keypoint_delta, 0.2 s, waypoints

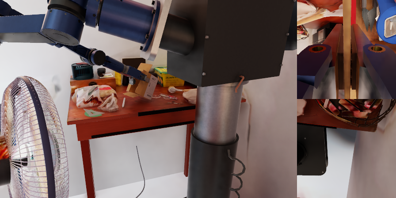R 463 146 1168, -2 100 1, 91 1 40, 75. L -11 273 1079, 59 45 67, -75 0 66, 2. Camera 405, 0 33 94, 100 0 0

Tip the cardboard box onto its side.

R500500500500500500500500500 L501517493500486506495486513
